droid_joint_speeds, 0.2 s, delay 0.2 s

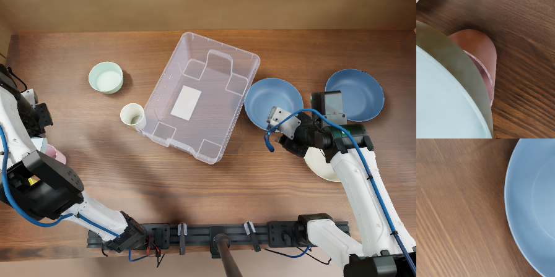R joints 5 70 57 -54 -16 -57, 269 -183 167, 34 31 -89, 86 -49 16, 40. L joints 35 111 105 -83 -12 11, 281 493 175, -9 16 -98, 43 -88 -19, 3. Camera 28 29 898, 30 0 -95, -2 -100 0

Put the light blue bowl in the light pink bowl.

[0.23, 0.14, 0.11, -0.09, 0.38, -0.14, 0.60, 0.10, 0.54, 0.73, -0.13, -0.02, 0.16, 1.00]
